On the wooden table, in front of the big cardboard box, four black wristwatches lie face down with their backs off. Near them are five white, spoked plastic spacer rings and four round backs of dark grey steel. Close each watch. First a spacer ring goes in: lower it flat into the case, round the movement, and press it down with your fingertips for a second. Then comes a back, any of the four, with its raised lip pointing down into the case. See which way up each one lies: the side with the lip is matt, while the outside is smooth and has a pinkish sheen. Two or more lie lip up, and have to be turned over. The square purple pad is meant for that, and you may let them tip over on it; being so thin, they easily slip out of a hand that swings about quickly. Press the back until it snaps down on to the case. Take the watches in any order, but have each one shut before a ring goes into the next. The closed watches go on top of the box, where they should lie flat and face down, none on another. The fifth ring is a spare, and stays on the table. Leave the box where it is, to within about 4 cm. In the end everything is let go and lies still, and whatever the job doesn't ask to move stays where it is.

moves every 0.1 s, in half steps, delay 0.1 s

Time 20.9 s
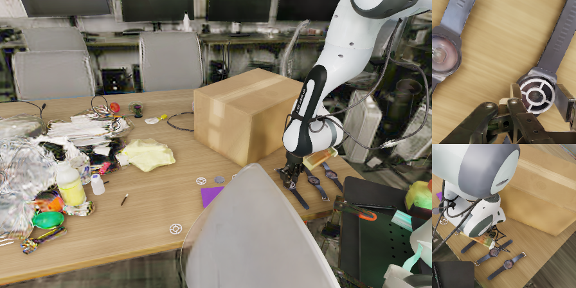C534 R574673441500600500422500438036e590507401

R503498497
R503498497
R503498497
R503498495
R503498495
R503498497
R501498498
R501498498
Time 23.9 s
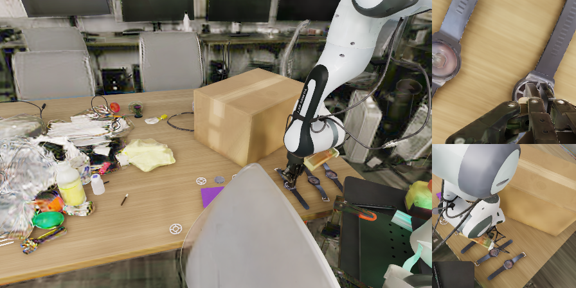C534 R575672440500600499422500438005e590506401

R491522515
R491522515
R491522515
R491522515
R491522515
R491522515
R491524515
R493524512
R494524510
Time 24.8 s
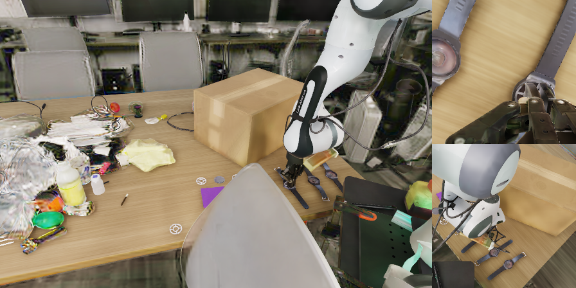C534 R574673441500600500422500438005e590507401

R494524510
R494524510
R494524510
R494524510
R494524510
R494524510
R494524510
R494524510
R494524510
R494524510
R494524510
R494524510
R496508507
R497494505
R497480505
R497468505
R484448500500498500540
R470430495500498500540
R444436483498494499540
R423450472498492499540
R409468465497490497536
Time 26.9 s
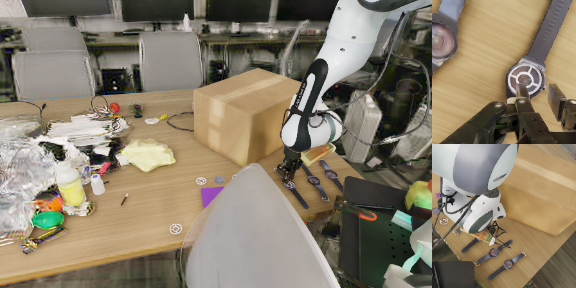C534 R569667442499600501423499436027e589503399

R429480470499494496528
R426488475499494496520
R425492481499496496512
R416494486499494496500
R430496491
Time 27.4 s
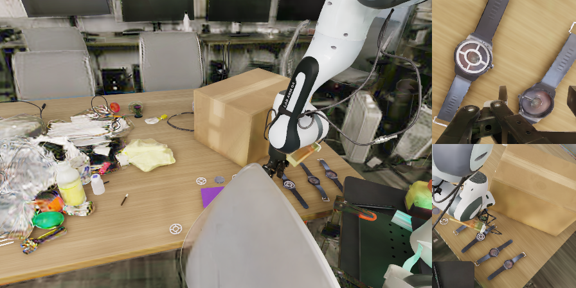C534 R554665436498600500428499430060e583501393

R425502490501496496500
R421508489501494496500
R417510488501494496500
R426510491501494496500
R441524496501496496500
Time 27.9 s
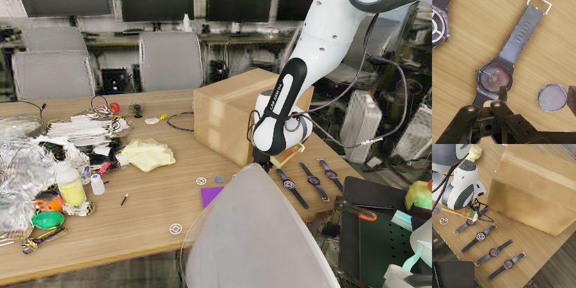C534 R540665432498600499433498426060e577503389

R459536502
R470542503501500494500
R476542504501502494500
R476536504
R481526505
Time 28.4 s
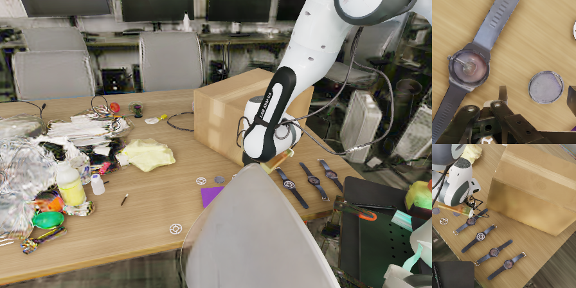C534 R533670430498600499435498424060e573508388

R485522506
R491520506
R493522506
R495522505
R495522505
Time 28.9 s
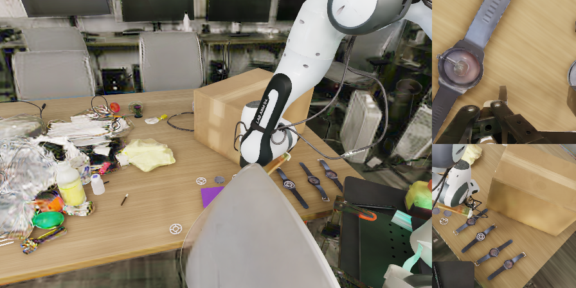C534 R531673430499600499435498424060e571512389

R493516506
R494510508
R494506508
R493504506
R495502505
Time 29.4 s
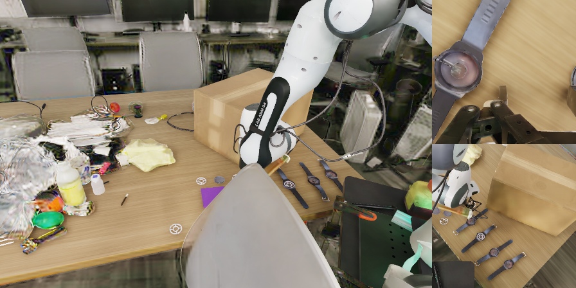C534 R531675430499600498435498424060e570514389

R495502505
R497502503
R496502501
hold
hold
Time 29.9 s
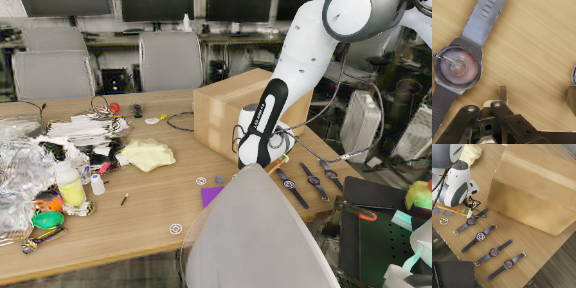C534 R531676431500600500434500425060e569514388

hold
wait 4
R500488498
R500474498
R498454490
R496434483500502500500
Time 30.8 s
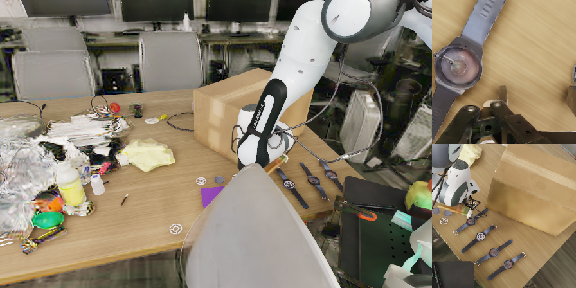C534 R531675431501600500433500425060e568514388

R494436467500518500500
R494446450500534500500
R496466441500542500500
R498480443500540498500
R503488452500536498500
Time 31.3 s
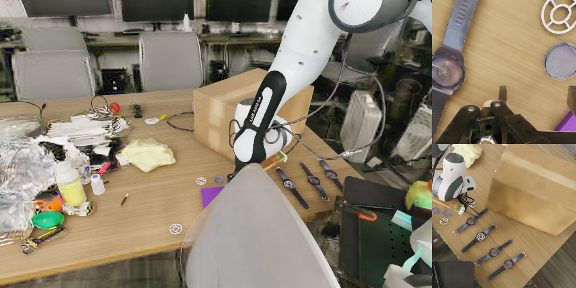C534 R527670426500600500423500437060e568509383

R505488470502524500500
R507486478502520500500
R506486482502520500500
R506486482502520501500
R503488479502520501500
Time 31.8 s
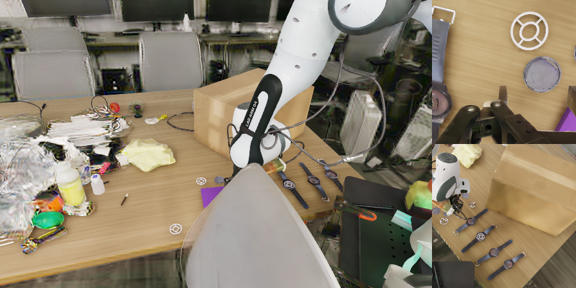C534 R526670421501600499413500450060e565509379

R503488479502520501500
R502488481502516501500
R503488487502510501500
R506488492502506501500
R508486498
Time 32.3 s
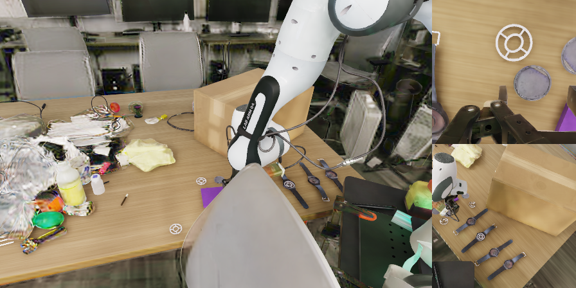C534 R525670418501600498409500459060e564509377

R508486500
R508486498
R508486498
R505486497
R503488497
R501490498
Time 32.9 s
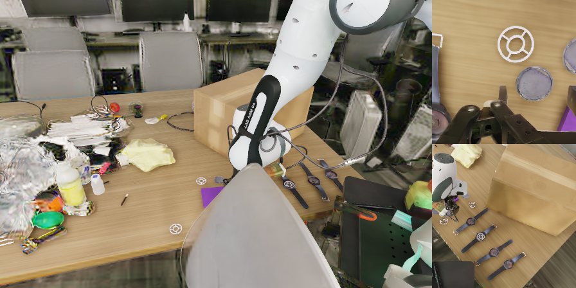C534 R526670417500600499408500460060e564508377

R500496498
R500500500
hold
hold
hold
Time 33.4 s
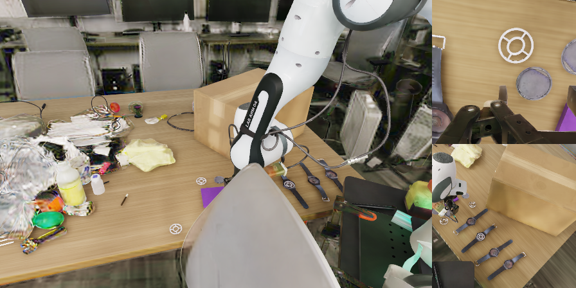C534 R526668417500600499408500460060e565506377

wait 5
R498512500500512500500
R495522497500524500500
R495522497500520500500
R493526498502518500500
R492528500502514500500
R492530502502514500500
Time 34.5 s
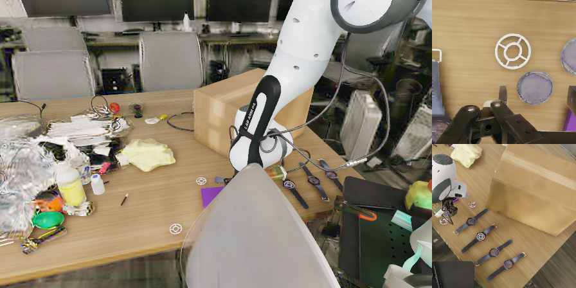C534 R527670416500600499405500470060e564508376

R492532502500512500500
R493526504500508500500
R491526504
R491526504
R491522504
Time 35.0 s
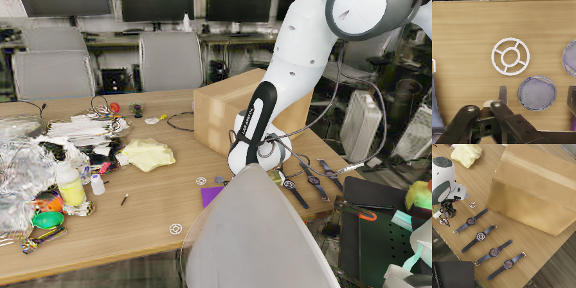C534 R527673416500600500403500476060e562510376

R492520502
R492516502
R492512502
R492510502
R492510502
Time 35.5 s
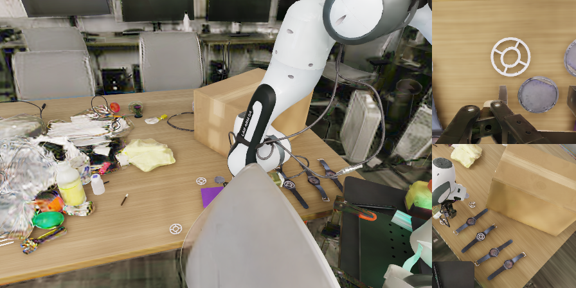C534 R526674416500600500403500476060e562512377

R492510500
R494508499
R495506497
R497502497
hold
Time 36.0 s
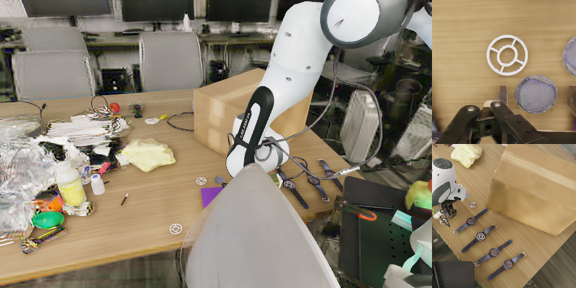C534 R526676417500600500403500476060e561513377

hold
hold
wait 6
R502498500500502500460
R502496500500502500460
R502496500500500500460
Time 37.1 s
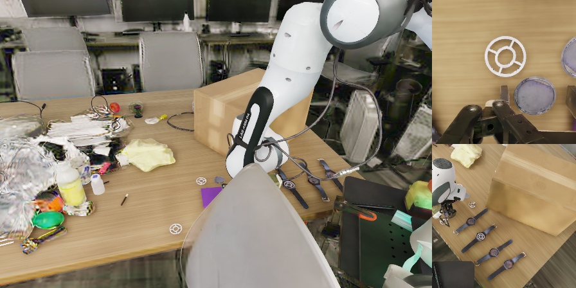C534 R526676416500600500403500477053e561513377

R498500499500500500460
R497502497500498500460
R499504496500498500460
R501490498500498500461
R504478501500500500461
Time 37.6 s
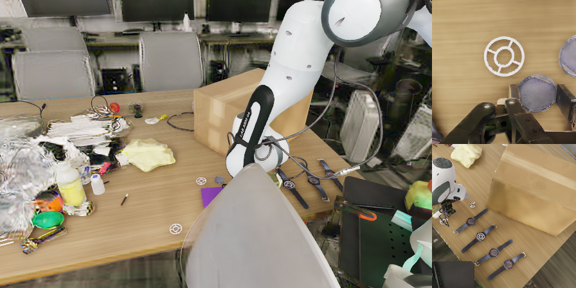C534 R525675416500600500403500477039e561512377

R499452504500500498461
R493428506
R473428517500484498490
R456434523499468496490
R442456531499454496490
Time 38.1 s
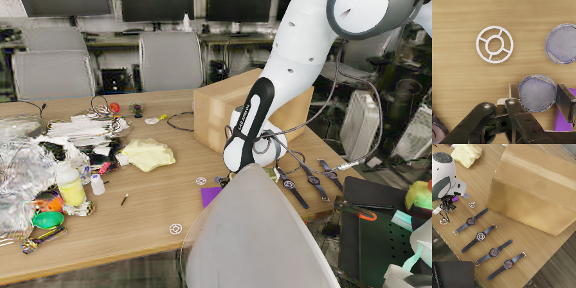C534 R521669418498600500403498474039e562509376

R434476541501446494490
R429492546501442494490
R427504553501442494490
R429512555501444494490
R437518553501450494490
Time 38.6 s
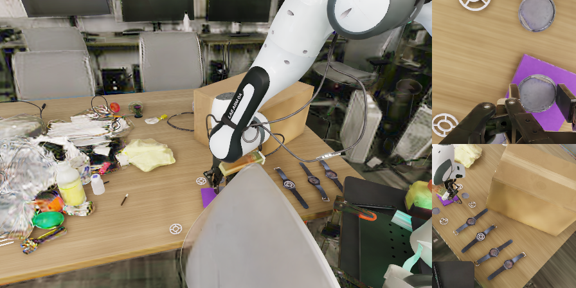C534 R507664423498600500416498446039e562510375

R447518546501458494490
R465518535501470496490
R472516529499474496490
R477512524499476496490
R479510524499478494490
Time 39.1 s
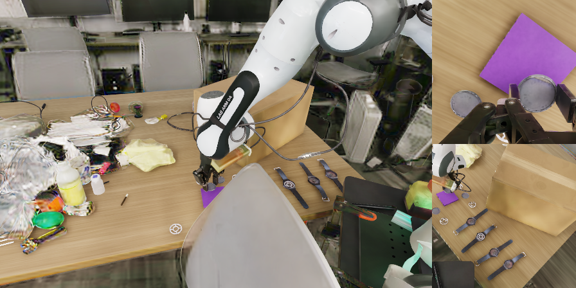C534 R497665428498600500429499430039e560516377

R483508523499480494490
R484508520499480496490
R486508520499482496490
R488508519499482496490
R490508519499484494490
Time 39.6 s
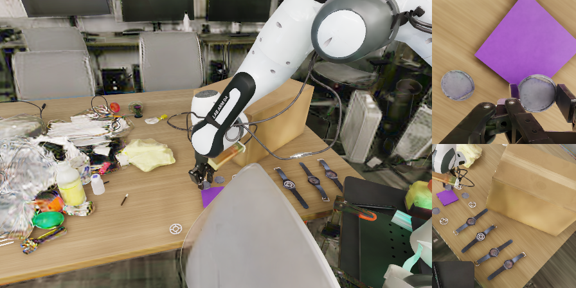C534 R493666430498600500436499423039e560519379

R496508516499486494490
R499506513501490494490
R504506509501492496490
R506506509501494496490
R508506508499494494490
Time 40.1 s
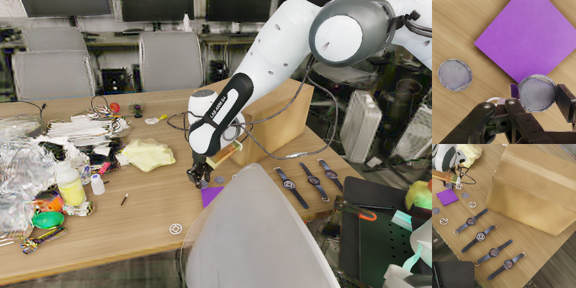C534 R491666432498600500439499421039e559521379

R508504508501494496490
R506504509499496496490
R503502505
hold
hold
